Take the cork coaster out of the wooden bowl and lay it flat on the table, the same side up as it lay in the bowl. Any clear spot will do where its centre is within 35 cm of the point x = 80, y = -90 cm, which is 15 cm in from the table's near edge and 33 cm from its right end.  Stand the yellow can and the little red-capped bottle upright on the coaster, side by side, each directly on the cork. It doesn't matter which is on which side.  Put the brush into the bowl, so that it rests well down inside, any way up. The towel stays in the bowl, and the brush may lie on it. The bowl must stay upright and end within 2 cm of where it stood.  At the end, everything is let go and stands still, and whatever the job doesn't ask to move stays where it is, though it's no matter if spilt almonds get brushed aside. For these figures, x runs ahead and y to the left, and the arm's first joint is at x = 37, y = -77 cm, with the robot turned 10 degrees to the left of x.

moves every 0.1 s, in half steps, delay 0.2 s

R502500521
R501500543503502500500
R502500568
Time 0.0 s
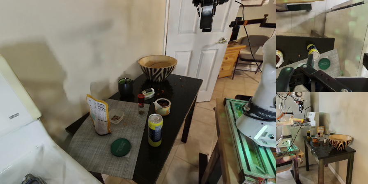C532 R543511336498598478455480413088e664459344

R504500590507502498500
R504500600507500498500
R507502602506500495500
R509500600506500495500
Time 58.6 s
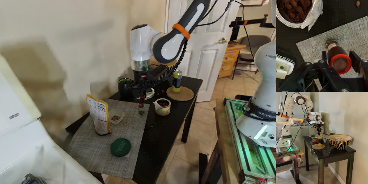C532 R504599398501600499445500416042e601466397

R490502503502500504462
R492502504502500504462
R500480503
R509460501501500498490
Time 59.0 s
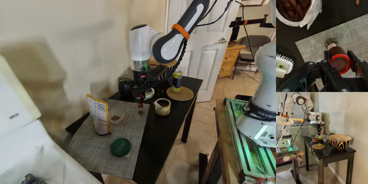C532 R503599398500600499445499416038e601466397

R513422502
R516388502
R525360506e565436411
R533346509505496494490e566432385
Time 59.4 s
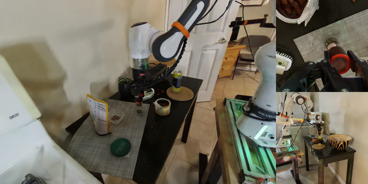C532 R502595397498600498444497417038e603464395

R553370519505496494490
R556418518504496491490
R571448525504496488490
R586476528501494488490
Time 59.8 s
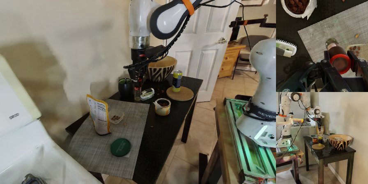C532 R502571399495600499443497418038e613457385

R596482531497494490490
R602492537496494492490
R602496533494494495490
R602502527491494499490
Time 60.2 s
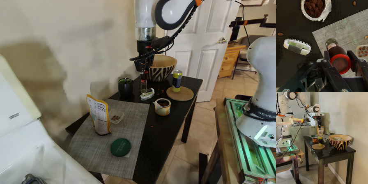C532 R510568405499600503443502418038e619454381

R601506521491494499490
R600508519491496499490e601518534
R600508519491496499490
R599508520492494497490
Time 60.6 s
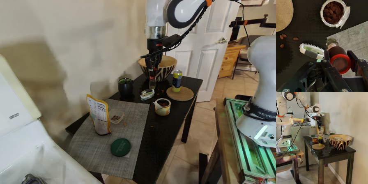C532 R523568414499600503443502418038e631456387

R600510523495492496490
R600510523495492496490
R600510523495492496490
R598510522494492498490
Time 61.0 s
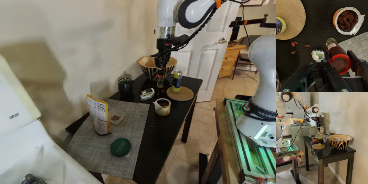C532 R534570420499600502442501419038e642458390

R598508522494492498490
R598508522495492496490
R598508522495492496490
R598508522497490498490
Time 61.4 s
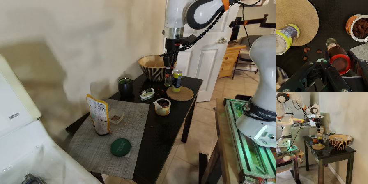C532 R546572427499600502442501419038e652461390

R597510523497490498490
R597514523497490498490e566518467
R595518522497492498490e559516466
R592526523495492496490
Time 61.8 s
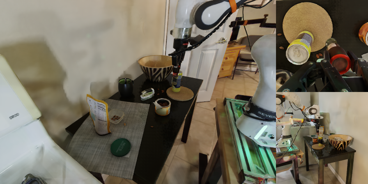C532 R560574435499600502442501419038e662464388

R588534522495492496490
R571552515496492499490
R554562507496492499490
R535554496497492500490
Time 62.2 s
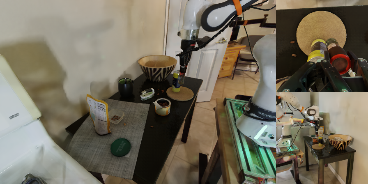C532 R572578441500600501442501419038e667465386

R521552491497492500490
R511548488498492499490
R507548490500492497490
R509544491499492494490
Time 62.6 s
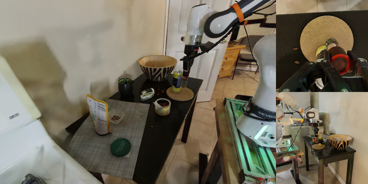C532 R575585442498600500442499419038e668466387

R509534494499492494490
R511528495502494494490
R510526497502494494490e464480496
R512526497501494496490
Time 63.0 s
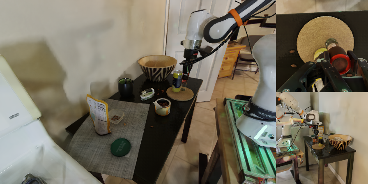C532 R575590441498600499443498418038e666466389

R512528494501494496490
R512528494501494496490
R512524494501494496490
R512516494501494496490
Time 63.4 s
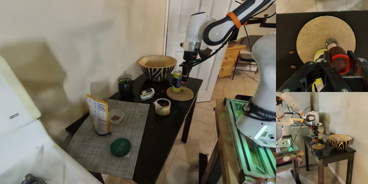C532 R574593441498600500443499418038e663465390

R512512494501494496490
R511508495501494496490
R512508494499496494490
R512508494499496494490
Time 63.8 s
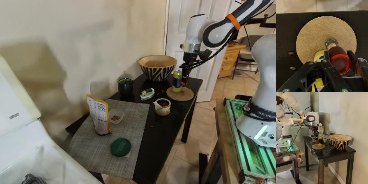C532 R575594441498600500443499418038e662465390

R511506495501496496490
R508504496
R504502498
hold
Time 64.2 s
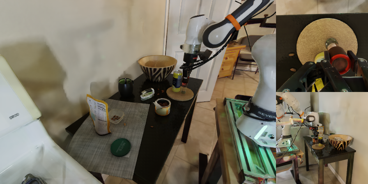C532 R576595441500600500444500417038e661464390

hold
R498496499
R498496499
R500496497
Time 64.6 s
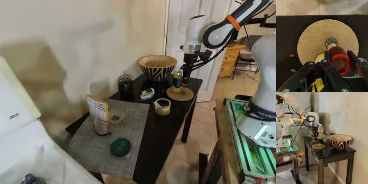C532 R576595441501600501445501417038e659463389

R500496497
R500496497
R498498496
hold
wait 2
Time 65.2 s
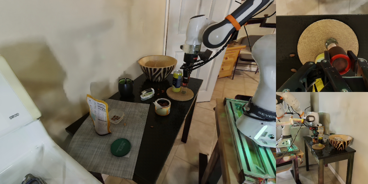C532 R576595441500600501445501417038e660463389

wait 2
R500506500
R500512500
R500516500
R499522502
R499520504
R499516504
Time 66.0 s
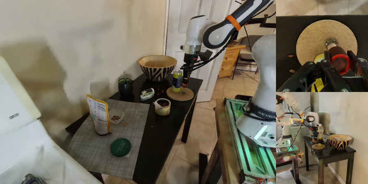C532 R576596440499600500444500417038e660463389

R500510507501498498522
R500508507502498497522
R501508508502498497522
R501508508502498497515
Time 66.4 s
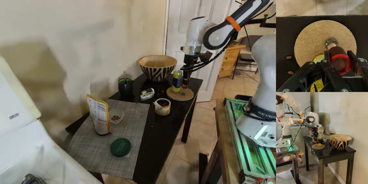C532 R576597439499600499444499417045e659463390

R501482508502498497505
R502452511
R502414511502488497500
R505384506501478498500
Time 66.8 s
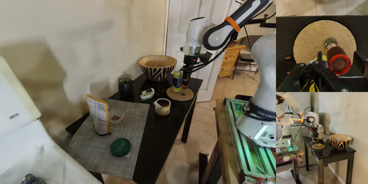C532 R575597440499600499445499417060e659463390

R502370501497466500500
R498366496495458504500
R479392492494452505500
R461418489494450505500
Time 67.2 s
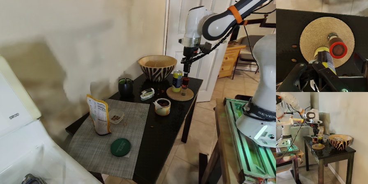C532 R575584441503600502456503410060e664464386

R441458486495452504500
R425488485494456501500
R419512486495462496500e433488555
R419526493495466496500e414482554
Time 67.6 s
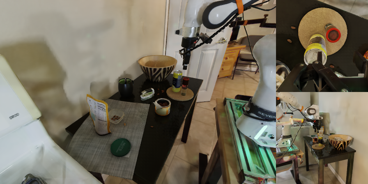C532 R568574441499600502479502402060e669467387

R419536503498470496500
R420540508501470496500
R420540511502470497500
R420540511502470497500
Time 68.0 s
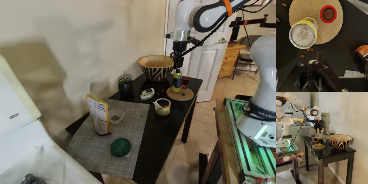C532 R556578437499600499498499400060e659467396

R420540511502470497500
R420540511502470497500
R417540512501470498500
R417542512501470498500
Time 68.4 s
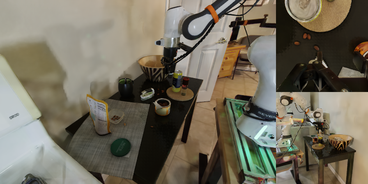C532 R544586437499600499514499401060e645466403

R417542512503468500500
R417544509503468500500
R436534506500478500500
R442534505496480502500
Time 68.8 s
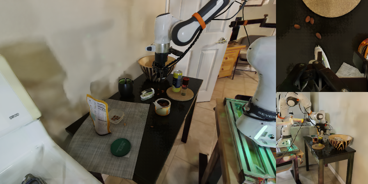C532 R532592437501600501530500405060e633469409

R449534505496482502500
R451534506496482502500
R458530504494486501500
R462528502494488501500
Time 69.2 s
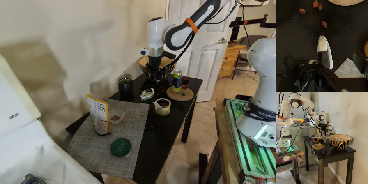C532 R524596437500600502540502408060e626472413

R469524502496490499500
R473522503497490498500
R478520504497492498500
R479518502497492498500
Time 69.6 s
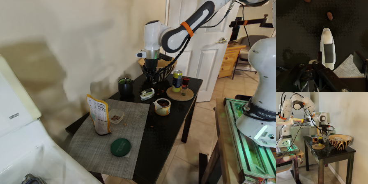C532 R518599437499600501546502411060e622476417

R480518503497492498500
R483518503497494498500
R488516503498496496500
R492514504
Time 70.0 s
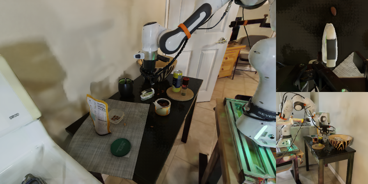C532 R516600436499600501549502413060e620478418

R496512505
R499510504
R499510504
R499508504
